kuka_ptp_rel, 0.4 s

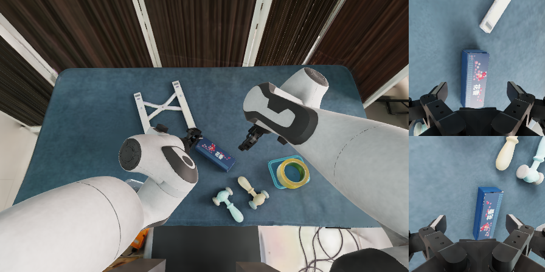R joints -3 12 6 -127 26 130 61, 511 -162 137, -12 36 -93, -83 47 29, 85. L joints -24 5 -8 -144 -80 174 -56, 473 22 140, 36 -36 -86, 75 -44 50, 85. Camera 208 -24 870, 39 1 -92, 2 -100 0

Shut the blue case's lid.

R: PTP_REL {A1 0.05, A2 0.23, A3 -0.03, A4 0.26, A5 -0.10, A6 -0.16, A7 0.25}
R: GRIP(85.0)
L: PTP_REL {A1 0.00, A2 0.10, A3 -0.03, A4 0.07, A5 -0.06, A6 0.03, A7 0.04}
L: GRIP(84.9)
